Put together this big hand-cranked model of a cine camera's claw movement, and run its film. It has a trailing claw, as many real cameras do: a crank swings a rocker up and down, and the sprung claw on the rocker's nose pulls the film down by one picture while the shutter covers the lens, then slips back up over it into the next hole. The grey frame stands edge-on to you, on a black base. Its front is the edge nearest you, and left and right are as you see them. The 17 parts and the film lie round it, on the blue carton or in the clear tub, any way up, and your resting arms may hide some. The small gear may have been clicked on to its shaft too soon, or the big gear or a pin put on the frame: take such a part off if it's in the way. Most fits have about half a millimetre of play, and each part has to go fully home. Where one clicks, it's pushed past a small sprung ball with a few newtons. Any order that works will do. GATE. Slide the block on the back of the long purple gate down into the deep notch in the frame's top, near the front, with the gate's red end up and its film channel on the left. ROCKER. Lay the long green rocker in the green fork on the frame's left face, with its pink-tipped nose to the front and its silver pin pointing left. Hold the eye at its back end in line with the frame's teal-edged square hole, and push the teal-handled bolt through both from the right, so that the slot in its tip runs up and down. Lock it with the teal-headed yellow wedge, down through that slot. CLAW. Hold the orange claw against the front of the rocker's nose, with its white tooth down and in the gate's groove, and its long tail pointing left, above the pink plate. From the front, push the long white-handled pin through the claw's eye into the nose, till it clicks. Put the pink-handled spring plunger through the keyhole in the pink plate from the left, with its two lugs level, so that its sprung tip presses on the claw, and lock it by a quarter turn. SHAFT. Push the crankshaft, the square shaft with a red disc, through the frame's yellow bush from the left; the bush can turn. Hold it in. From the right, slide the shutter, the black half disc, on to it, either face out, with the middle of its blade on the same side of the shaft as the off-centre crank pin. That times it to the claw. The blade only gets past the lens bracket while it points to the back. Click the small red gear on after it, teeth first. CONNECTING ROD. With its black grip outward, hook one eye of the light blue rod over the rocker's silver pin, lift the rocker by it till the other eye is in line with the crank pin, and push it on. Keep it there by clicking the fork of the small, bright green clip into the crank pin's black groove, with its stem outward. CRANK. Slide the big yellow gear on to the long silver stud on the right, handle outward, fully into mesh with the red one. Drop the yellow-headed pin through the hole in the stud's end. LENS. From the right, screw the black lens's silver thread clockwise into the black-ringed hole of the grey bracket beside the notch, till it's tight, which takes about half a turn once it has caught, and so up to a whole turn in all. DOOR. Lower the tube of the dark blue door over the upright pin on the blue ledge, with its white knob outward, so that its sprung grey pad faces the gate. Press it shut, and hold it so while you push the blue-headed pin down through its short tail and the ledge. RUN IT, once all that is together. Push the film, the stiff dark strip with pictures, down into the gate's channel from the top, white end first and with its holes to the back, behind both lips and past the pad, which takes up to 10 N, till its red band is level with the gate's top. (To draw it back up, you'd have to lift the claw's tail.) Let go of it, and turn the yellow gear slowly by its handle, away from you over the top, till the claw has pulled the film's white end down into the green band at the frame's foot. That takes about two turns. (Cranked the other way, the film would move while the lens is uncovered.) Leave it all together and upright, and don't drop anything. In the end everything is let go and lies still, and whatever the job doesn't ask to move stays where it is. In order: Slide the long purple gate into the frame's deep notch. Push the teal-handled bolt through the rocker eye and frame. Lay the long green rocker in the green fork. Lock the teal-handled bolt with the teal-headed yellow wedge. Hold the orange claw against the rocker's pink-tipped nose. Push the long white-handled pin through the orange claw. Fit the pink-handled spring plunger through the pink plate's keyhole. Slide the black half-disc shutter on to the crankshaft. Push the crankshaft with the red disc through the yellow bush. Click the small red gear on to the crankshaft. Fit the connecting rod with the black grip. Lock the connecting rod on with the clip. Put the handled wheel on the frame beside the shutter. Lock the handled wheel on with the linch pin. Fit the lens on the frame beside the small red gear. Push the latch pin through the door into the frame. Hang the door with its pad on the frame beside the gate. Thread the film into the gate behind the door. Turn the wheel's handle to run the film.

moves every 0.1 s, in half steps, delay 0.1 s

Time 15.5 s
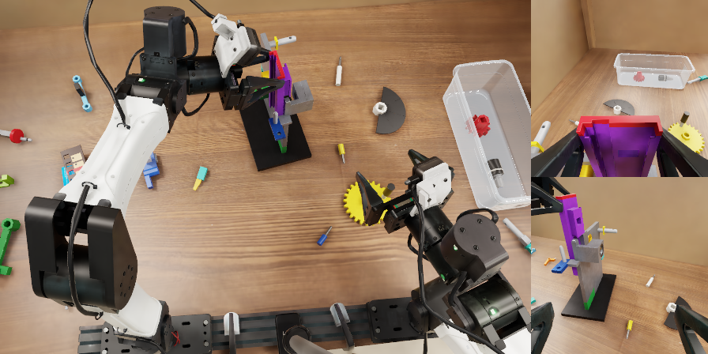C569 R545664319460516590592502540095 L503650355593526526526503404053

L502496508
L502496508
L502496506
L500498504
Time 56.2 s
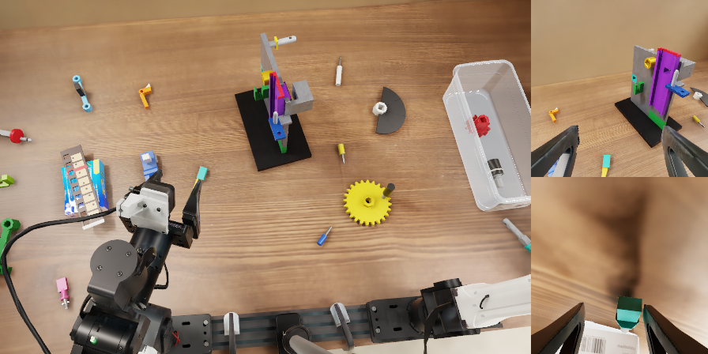C569 R638718295485590542416511446046 L465660312527515595596499473064

R472522507498496508500
R474516505498498508500
R476512503498498506500
R476512503498498506500
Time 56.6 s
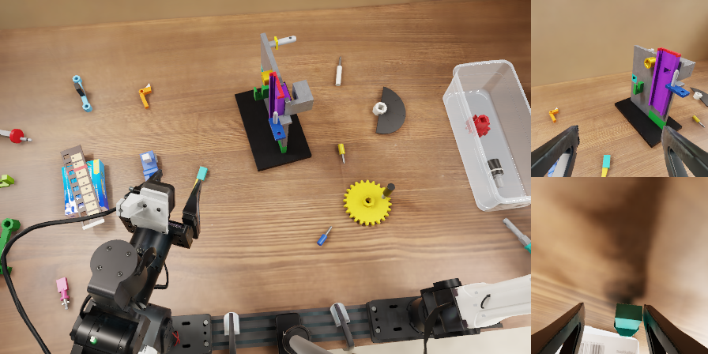C569 R637719295484590541416510446046 L465660312527515595596499473064

R476512503498496506500
R476512503498496504500
R480510501
R488506499
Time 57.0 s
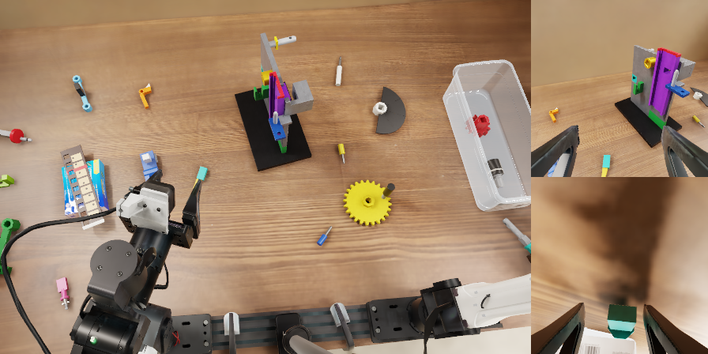C569 R635720296482589541416508446046 L465660312527515595596499473064

R492504498
R492504498
R492504498498498502460
R492504498498498502460
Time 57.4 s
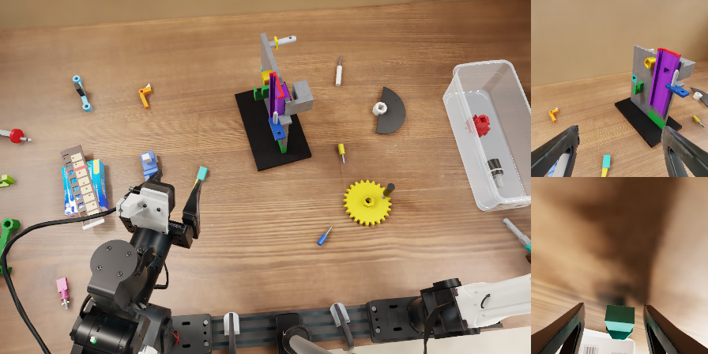C569 R635721296481589541416508446023 L465660312527515595596499473064

R496502498498498500477
R496502498498498500484
R496502498498498500484
R496502498498498500484
